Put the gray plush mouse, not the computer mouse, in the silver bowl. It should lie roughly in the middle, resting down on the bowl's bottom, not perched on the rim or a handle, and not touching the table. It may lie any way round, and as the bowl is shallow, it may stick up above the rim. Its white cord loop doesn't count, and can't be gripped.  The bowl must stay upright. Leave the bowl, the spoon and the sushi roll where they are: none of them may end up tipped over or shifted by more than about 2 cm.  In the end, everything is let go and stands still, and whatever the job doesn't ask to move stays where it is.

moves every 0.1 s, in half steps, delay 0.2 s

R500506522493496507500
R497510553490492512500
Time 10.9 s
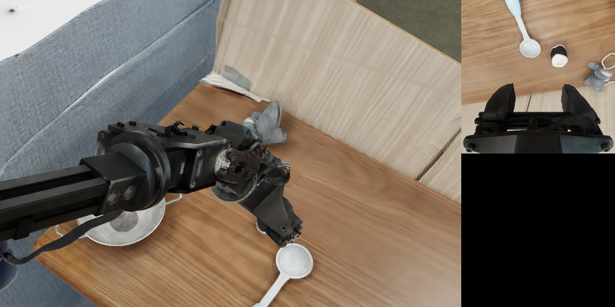C552 R509627333535589528438499579056

R498514575490492512500
R493518582490490512500
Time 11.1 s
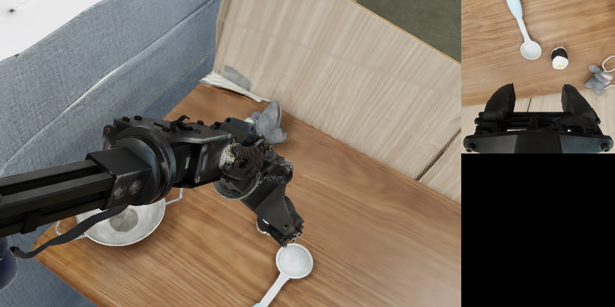C552 R510628336531592524438501578056

R490516577491490510500
R492516576491490510500
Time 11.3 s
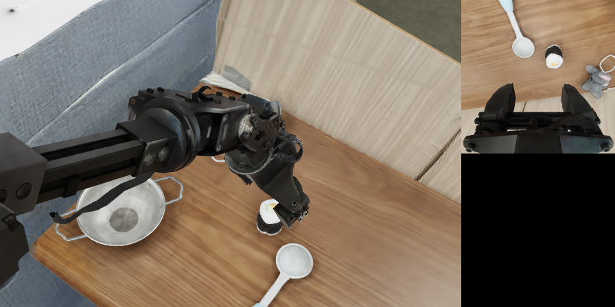C552 R511630341528594521437501577056

R491518581492490511500
R492516574493490509500
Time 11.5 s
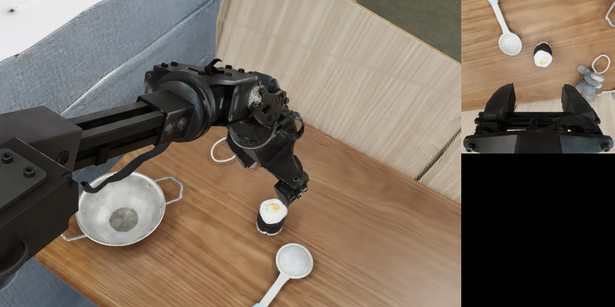C552 R511632348523596517435502576056

R490518575491490510500
R491518579490490512500
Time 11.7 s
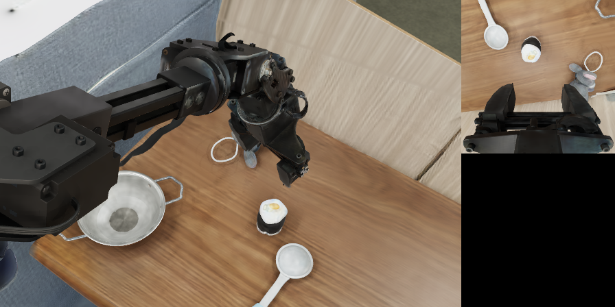C552 R511634355518597514433502574056

R490518575491490510500
R489522571493492509500
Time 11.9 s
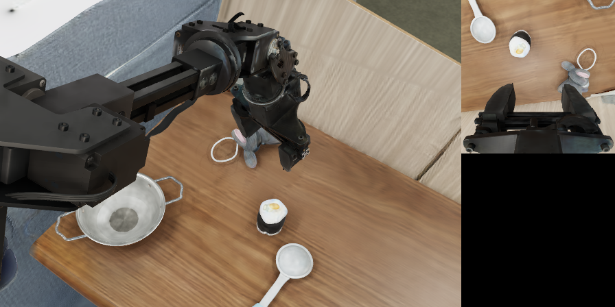C552 R511635361514599510431502573056

R488524563493492509500
R489522557495492507500
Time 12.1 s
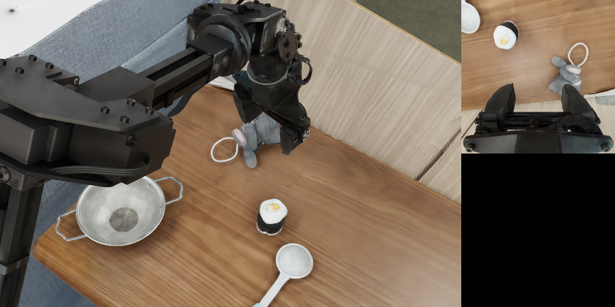C552 R511637367510599506430503571056

R489518546497494507500
R488510536499494504500
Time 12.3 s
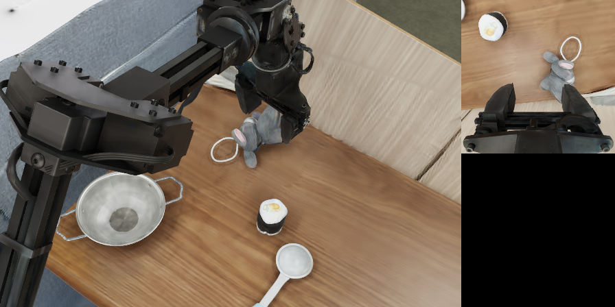C552 R511640372507600503429503570056

R486510529498494502500
R488512526498494502500
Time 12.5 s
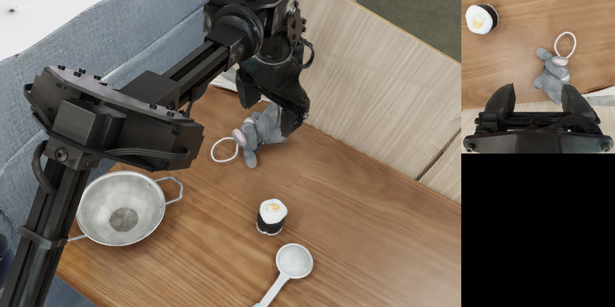C552 R512641374505600502428502570056

R486510527501494504500
R488510524501496504500
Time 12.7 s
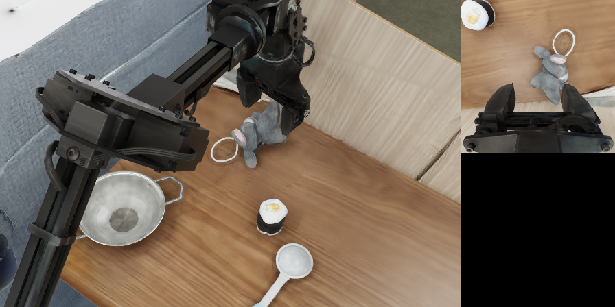C552 R512642375504600501428503569056

R487508522500496502500
R487508522500494502500
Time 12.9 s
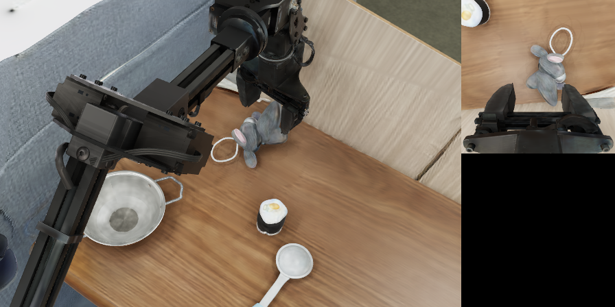C552 R512644377503600500427502569056

R487506520498494502500
R487504518
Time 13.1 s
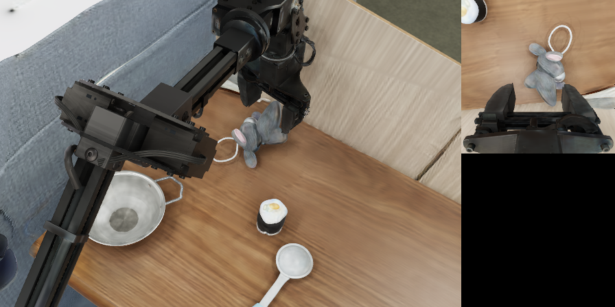C552 R512645378502600499427502568056

R486500516
R486496512
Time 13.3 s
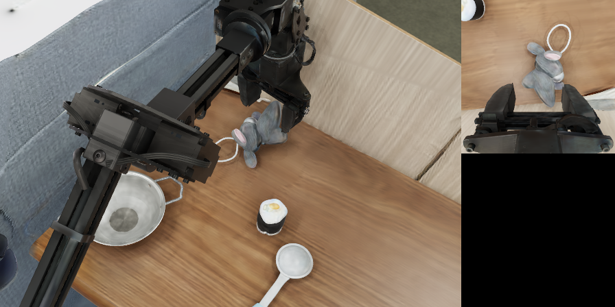C552 R512646379501600498426502568056

R488496512
R488496512
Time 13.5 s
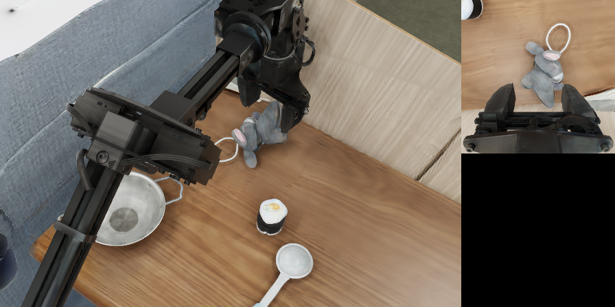C552 R512646379501600497426502568056

R488494512
R489496510
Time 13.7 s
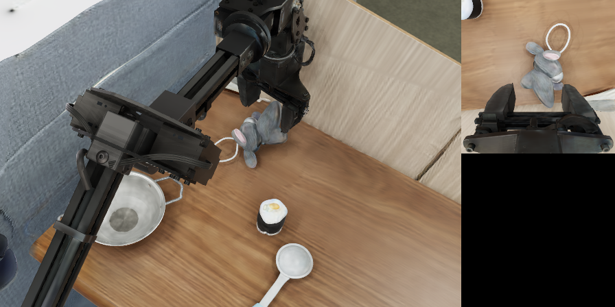C552 R512646379501600498426502567056

R495498505
hold
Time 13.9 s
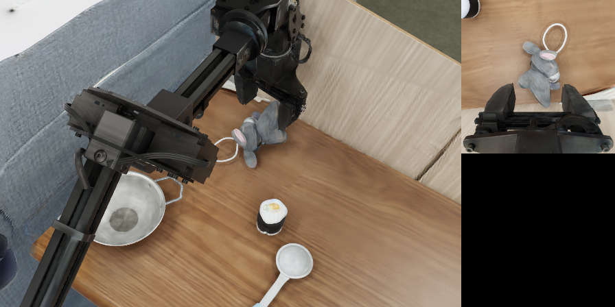C552 R510646380501600498425502567056

hold
hold
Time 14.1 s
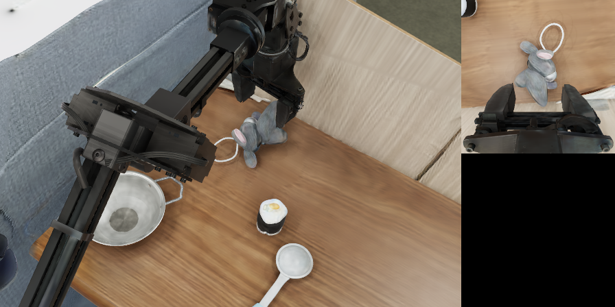C552 R510645380501600499425502567056

R496516499500502502500
R493530497500504502500
R495526495
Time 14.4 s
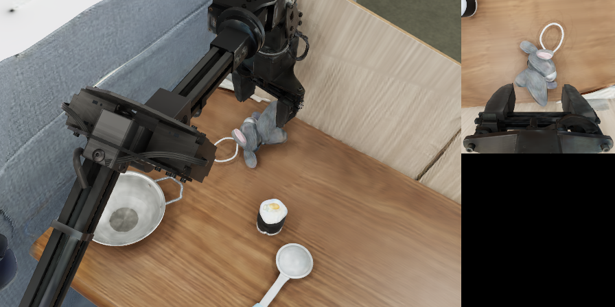C552 R510645380501600499425502567056

R495528497500504500500
R496530499
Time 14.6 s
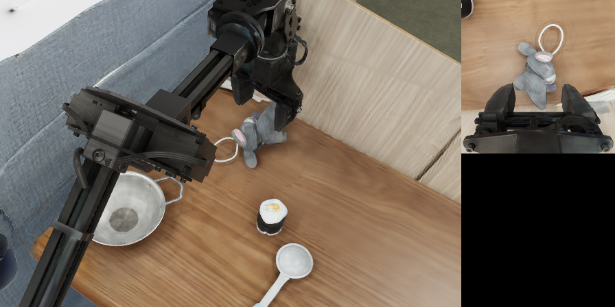C552 R510648380500600499425501567056

R497528496
R497526496498504500500
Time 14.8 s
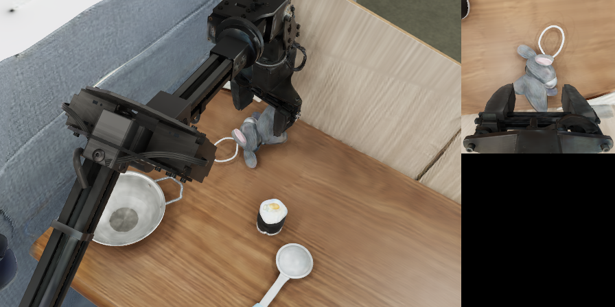C552 R510650380501600500426501567056

R498520498
R498520498
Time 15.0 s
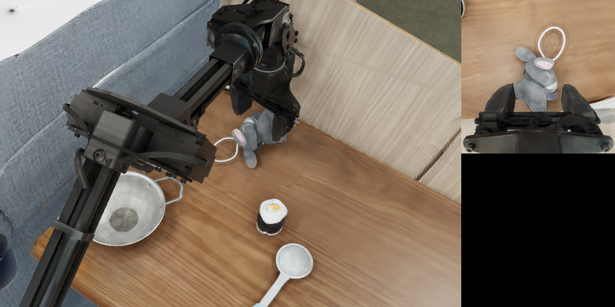C552 R509652380501600499427501568056

R498520500500504500500
R498520500
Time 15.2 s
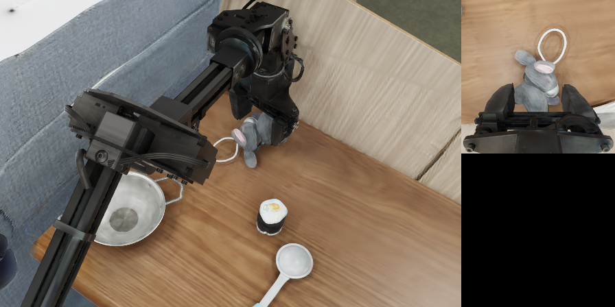C552 R509654380501600499427501568056

R498518500
R498510500500502500494
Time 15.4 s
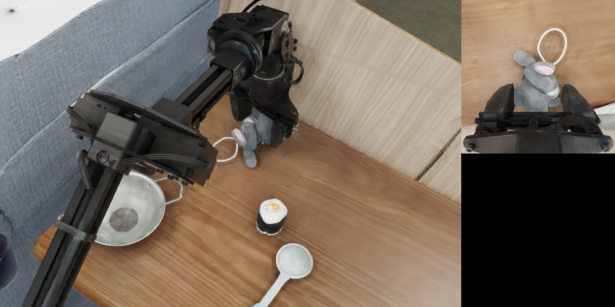C552 R509655380500600498428501569056

R498504500502502500494
R498504500502502500488
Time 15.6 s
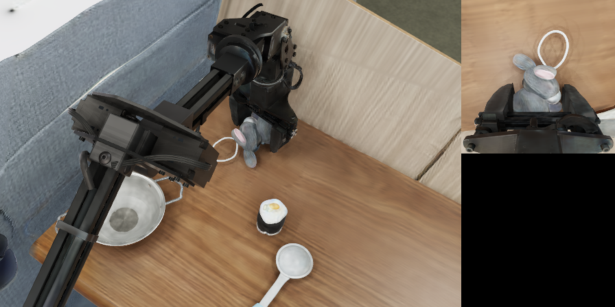C552 R509656380500600498428501569055

R498504500500502500488
R500504500500502500488
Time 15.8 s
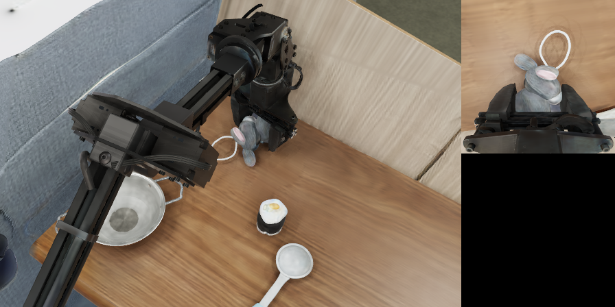C552 R509656380500600499428501569048

R500502500500500500488
R500502500500500500488
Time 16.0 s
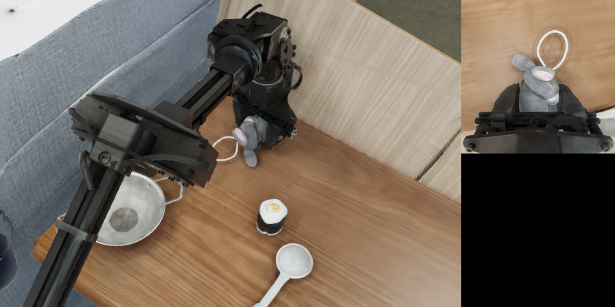C552 R509656380500600499428501569042

R500502500500500500488
R500502500500500500488
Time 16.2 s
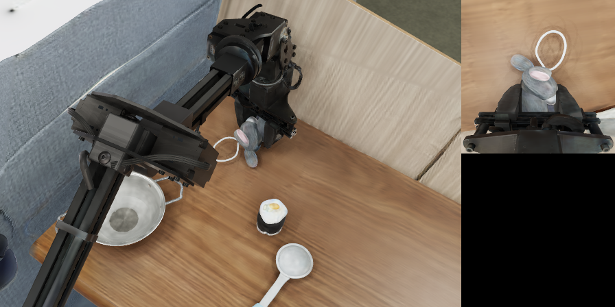C552 R509656380500600499428501570036

R500502500500500500488
R500502500500500500488
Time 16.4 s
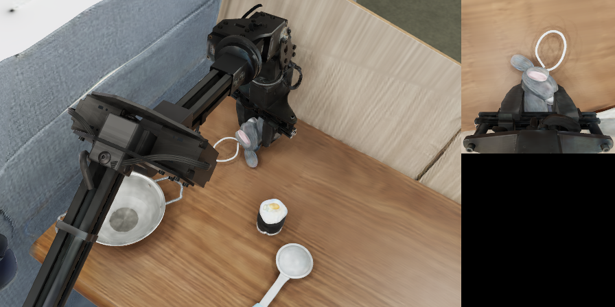C552 R509656380500600499428501570032

R500500500500500500494
R500500500500500500494
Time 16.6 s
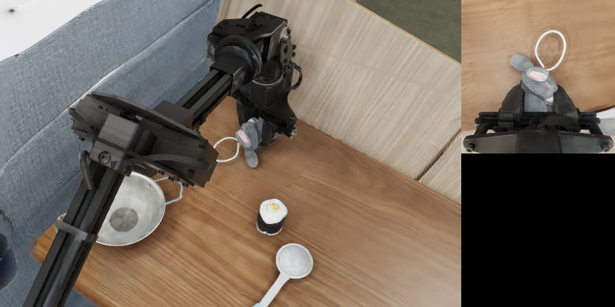C552 R509656380500600499428501570031

R500500500500500500494
R500500500500500500504
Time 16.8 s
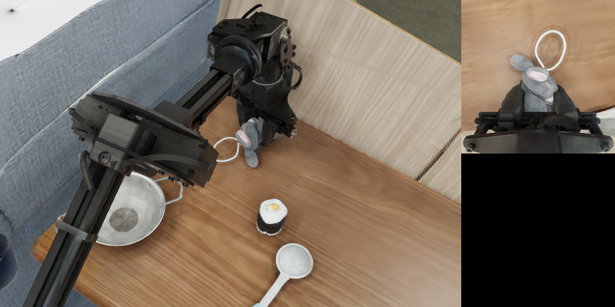C552 R509656380500600499428501570031

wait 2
R500472498502500498500
R497442496504500497500
R477420483503500495500
